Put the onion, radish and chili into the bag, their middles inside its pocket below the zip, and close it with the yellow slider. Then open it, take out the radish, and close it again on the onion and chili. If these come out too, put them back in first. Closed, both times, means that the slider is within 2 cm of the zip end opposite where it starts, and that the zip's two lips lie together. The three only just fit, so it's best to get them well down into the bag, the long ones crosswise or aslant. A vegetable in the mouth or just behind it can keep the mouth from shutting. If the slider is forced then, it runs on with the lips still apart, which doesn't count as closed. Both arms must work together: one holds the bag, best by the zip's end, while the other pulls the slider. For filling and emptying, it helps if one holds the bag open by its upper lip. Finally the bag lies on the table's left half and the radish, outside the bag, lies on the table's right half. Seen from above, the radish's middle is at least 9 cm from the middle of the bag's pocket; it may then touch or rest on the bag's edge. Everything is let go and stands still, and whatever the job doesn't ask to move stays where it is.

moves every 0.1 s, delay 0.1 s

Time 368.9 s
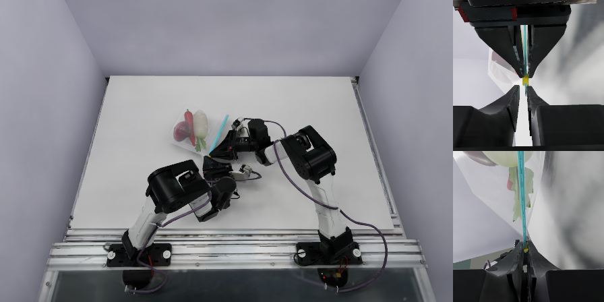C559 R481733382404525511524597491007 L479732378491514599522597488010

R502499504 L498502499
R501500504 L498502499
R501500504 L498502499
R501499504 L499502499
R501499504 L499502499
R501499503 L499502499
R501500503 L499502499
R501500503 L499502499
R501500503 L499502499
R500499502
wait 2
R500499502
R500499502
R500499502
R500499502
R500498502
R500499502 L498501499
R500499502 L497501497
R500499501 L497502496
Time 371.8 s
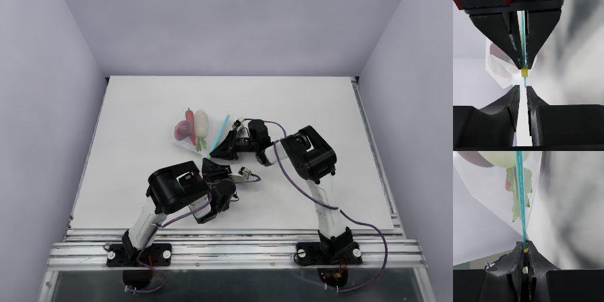C559 R481733383404526513524596490007 L478733377491515598521597487010

R499497500 L501499501501500499491
L501499501501500499495
hold
hold
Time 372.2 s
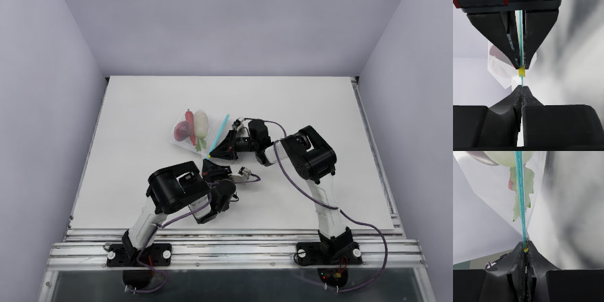C559 R481733383404524513523597491007 L478733377491515598522597487001

hold
hold
hold
R500501499
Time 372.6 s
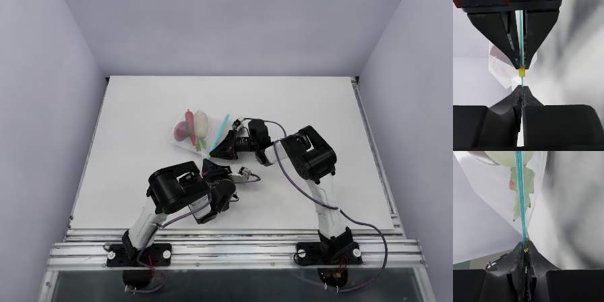C559 R481732383404524513523597491007 L478733377491514599522597488002

R500501498
R499501495
R498501493
R498501492
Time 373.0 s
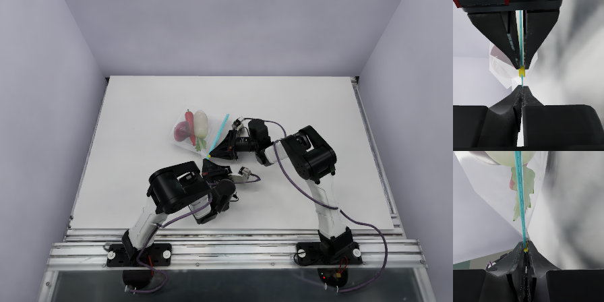C559 R481732383404524513523597491007 L478733377491514599522597488002

R498501491
R497501490
R497501490
R497501491
R498501491
R498501492
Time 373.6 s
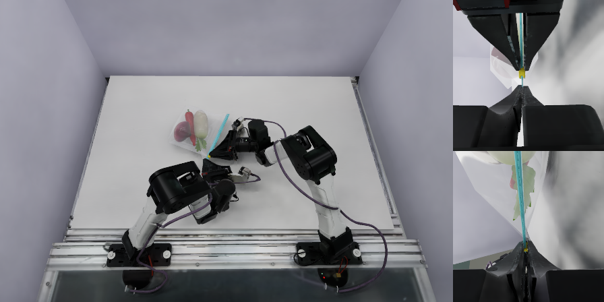C559 R481732383404525513524597491006 L478733377491514599523597488002

R498501492
R498502492
R498501493
R498501493
R498501493
